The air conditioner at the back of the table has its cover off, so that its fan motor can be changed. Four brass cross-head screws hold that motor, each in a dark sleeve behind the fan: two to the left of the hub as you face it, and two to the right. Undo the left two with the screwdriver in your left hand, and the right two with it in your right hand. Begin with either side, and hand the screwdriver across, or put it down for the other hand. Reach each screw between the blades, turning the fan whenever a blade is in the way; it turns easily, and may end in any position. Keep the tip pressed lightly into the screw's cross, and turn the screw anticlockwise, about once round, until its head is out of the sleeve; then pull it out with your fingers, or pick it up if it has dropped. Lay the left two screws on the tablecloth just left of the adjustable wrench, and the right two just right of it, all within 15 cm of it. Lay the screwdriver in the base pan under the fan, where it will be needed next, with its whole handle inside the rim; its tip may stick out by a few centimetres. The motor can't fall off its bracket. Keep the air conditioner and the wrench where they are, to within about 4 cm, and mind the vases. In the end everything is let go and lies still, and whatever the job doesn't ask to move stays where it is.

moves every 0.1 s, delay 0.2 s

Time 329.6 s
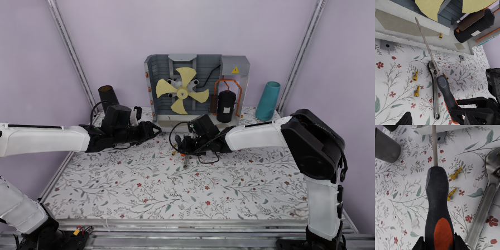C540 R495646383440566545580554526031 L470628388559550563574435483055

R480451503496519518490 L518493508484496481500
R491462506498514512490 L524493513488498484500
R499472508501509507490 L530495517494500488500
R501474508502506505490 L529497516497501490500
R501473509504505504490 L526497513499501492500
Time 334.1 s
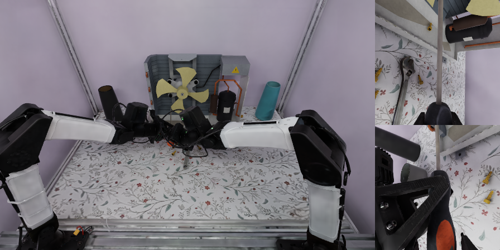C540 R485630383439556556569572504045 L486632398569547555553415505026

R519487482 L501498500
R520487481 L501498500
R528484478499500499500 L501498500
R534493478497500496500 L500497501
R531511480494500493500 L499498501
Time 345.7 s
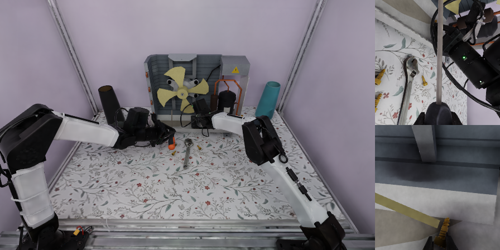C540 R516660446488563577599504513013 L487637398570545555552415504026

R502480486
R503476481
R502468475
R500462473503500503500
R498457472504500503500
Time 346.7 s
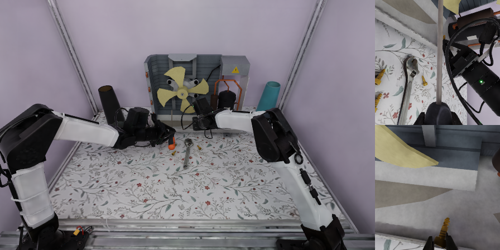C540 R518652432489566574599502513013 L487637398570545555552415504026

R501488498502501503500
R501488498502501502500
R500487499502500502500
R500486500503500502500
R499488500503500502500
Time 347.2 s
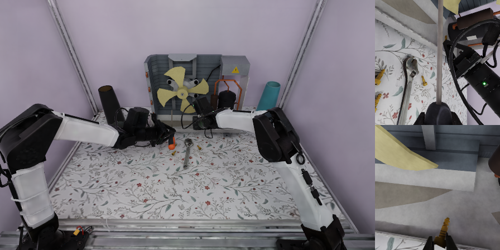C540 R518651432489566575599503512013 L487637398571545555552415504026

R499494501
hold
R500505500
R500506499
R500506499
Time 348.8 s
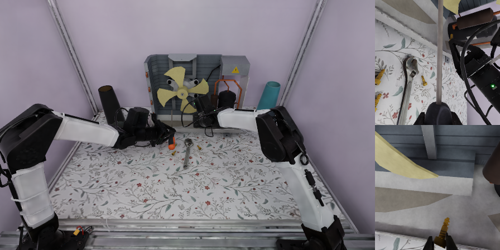C540 R519649430488564576599504512013 L487637398571545555552415504026

R489474467510492504500
R488469469511491505500
R490474469511492505500
R493483468509492503500
R493489466508492502500 L501501501501505505490
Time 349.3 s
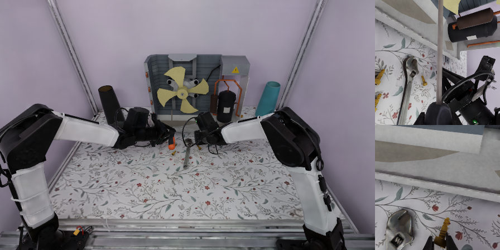C540 R519656411483565574598501521013 L487637398571545555552415504026

R492490466508491502500 L501502503501510510490
R494489473508493503500 L501503503501511511490
R494492481507495503500 L498508503500514515490
R494495489507497503500 L496517500499516518490
R495502494506498503500 L497521499498519521490
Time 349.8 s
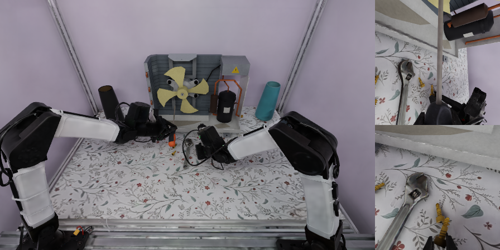C540 R518659396476563574595500530013 L488634400572547551556417496026

R496510495504499502500 L496521498498521523490
R496515497503499502500 L495522496498522524490
R497521498 L494522494497522524490
R499522498 L493523494499522524490
R500518498 L492525494500521524490
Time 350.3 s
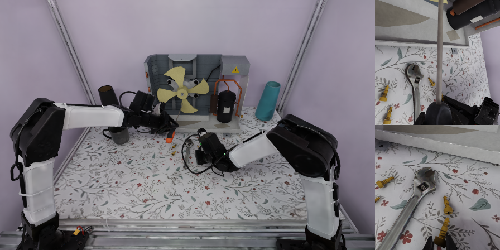C540 R517661392472558577595502533013 L489634404570560538570431480026

R499508500 L491525495502521524490
R499503501 L490525497504520524490
R499505501 L489523499506520524490
R500506500 L489522501507519524490
R501506499 L488521502508519525490
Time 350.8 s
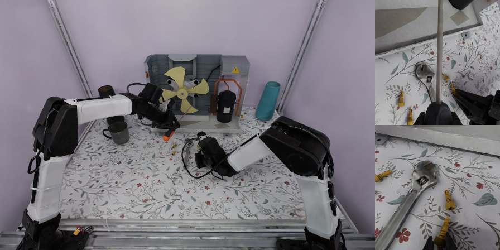C540 R517664392472558577594502533013 L490637407563573527576451458026

R501504499 L489521503508518525490
L489522503509518524490
L488522505510518523490
L489522505512519522490
L491520506513519521490
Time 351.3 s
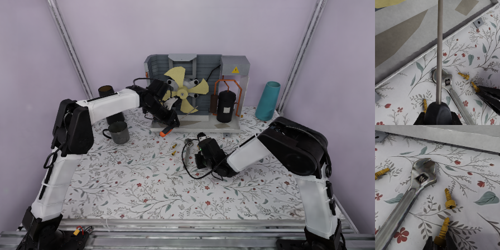C540 R517666392472558577594502533013 L489639413551582527573475436026

L492519508514519520490
L494517509515519519490
L496516510515519519490
L496516510516519519490
L498515513517519516490
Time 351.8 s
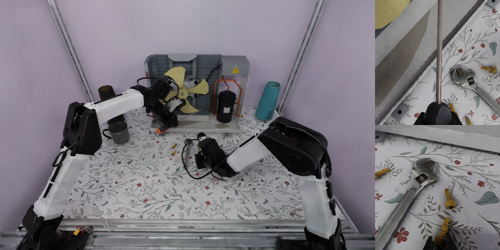C540 R517666392472558577594502533013 L487642419542585532559501420026

L498515515518519515490
L500515519520519512490
L499519521520519512490
L497522522520519511490
L498518523521519510490
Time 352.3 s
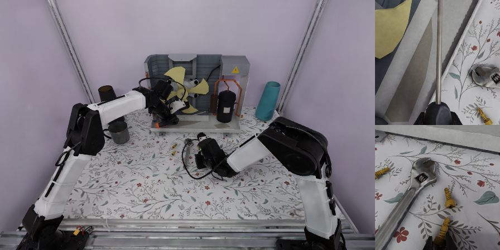C540 R517666392472558577594502533013 L487644425538582542538527411026

L497516525521518509490
L495516527521517509490
L495519527516512507490
L497525525510507505490
L498530521504503504490
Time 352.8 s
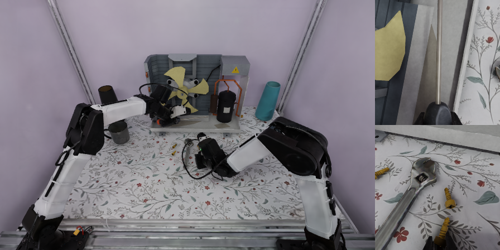C540 R517666392472558577594502533013 L487647432542575551513551415026

L499528517
L499518514
L499508509
L499505508
L499506508
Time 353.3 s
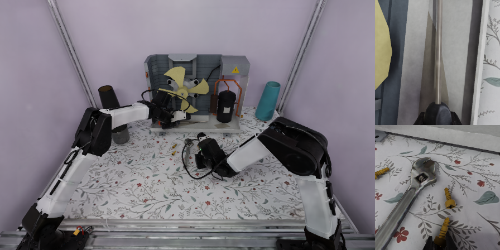C540 R517666392472558577594502533013 L487657439542574553506556417026

L499510508
L497514507
L496516506
L496514505
L497511503
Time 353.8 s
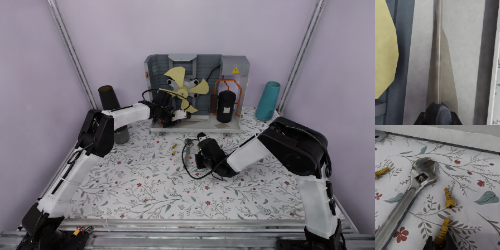C540 R517666392472558577594502533013 L487657442542572555507558419026

L497509500
L497507498
L498507498
L497507498
L498507498
L497507498
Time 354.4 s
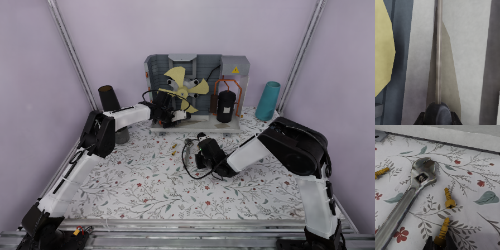C540 R517666392472558577594502533013 L487659444542572555507558419026

L498505498
L499503499
hold
hold
hold
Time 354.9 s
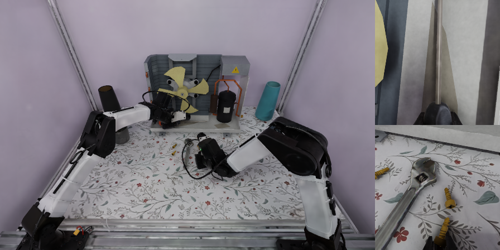C540 R517666392472558577594502533013 L486660443542573554507557418026

hold
hold
R500500500500500500522 L500500500500500499514
R500500500500500500522 L500499500500500499513
R500500500500500500517 L500500500500500499512
L500502498
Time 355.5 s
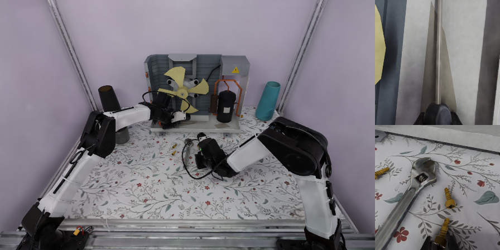C540 R517666392472558577594502533025 L486660443542573554507557418031

L500502498
L500502498
L500502498
L500502498
R500490500 L494493491
R500480500 L489484484
R502470499 L483475477
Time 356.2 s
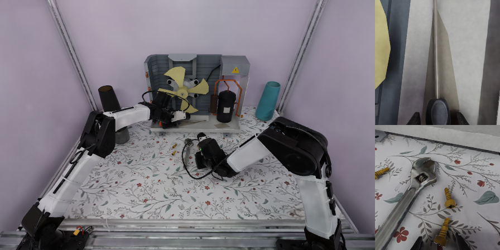C540 R517666392472558577594502533034 L487660444542573554508557418037

R503459500 L480466474
R508452499 L478460470499498499500
R514454496 L478455468500497497500
R518462493 L478454465500495494500
R522472492 L481450468502494491500
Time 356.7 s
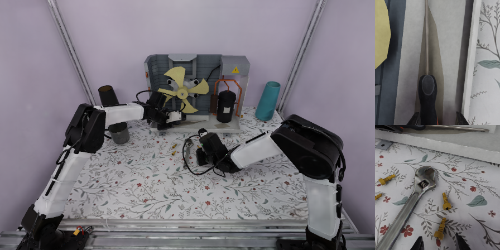C540 R518657390472558577594502533034 L480656434541575552508554416037

R521480493 L485451474504493489500
R521483492 L486451475504493488500
R521482491 L486453474504492488500
R520481491 L486457475503493489500
R519480493 L486457474503492489500
